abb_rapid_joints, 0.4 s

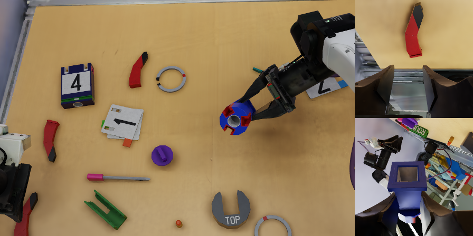R joints 16 133 112 -75 -60 51, 353 -36 147, -30 82 -49, -71 -53 -46, 31. L joints 30 80 54 -62 -2 33, 160 429 76, 1 5 -100, -5 -100 -6, 47. Camera 2 -2 854, 43 12 -90, 6 -99 -10
T_ROB_R: MoveAbsJ [15.5,132.9,112.3,-75.3,-59.7,50.7], vmax, fine, tool0;
T_ROB_R: g_MoveTo 31.0;
T_ROB_L: MoveAbsJ [29.9,79.9,53.8,-62.3,-2.5,33.4], vmax, fine, tool0;
T_ROB_L: g_MoveTo 46.6;

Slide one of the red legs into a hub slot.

T_ROB_R: g_MoveTo 16.4;
T_ROB_L: MoveAbsJ [30.5,82.8,52.3,-61.1,-1.6,34.0], vmax, fine, tool0;
T_ROB_L: g_MoveTo 47.7;
